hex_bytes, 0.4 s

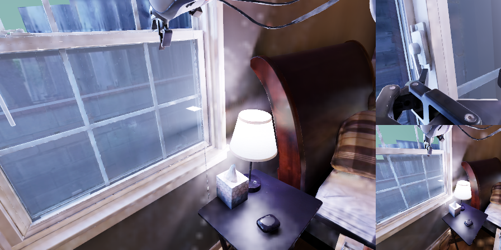R -108 -43 744, -35 60 72, 25 80 -55, 88. Camera 728, -4 39 92, 100 9 0

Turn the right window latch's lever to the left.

7D081B7828827C37C55B5
